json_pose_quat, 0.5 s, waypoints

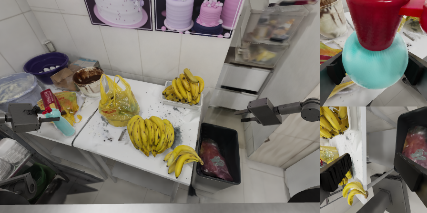R 581 -451 131, 36 59 -72, -18 -71 -68, 65. L 561 548 181, 53 -63 -57, -76 -65 1, 59. Base. Camera 61 -1 807, 66 0 -75, -1 -100 0
{"right": {"position": [0.581, -0.451, 0.131], "rotation": [0.347, -0.915, 0.152, -0.137], "gripper": 0.065}, "left": {"position": [0.561, 0.548, 0.181], "rotation": [0.196, 0.806, -0.371, 0.418], "gripper": 0.059}, "base": [0.000, 0.000, 0.000]}

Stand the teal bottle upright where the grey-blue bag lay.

{"right": {"position": [0.581, -0.450, 0.131], "rotation": [0.347, -0.915, 0.151, -0.137], "gripper": 0.064}, "left": {"position": [0.561, 0.548, 0.177], "gripper": 0.096}}
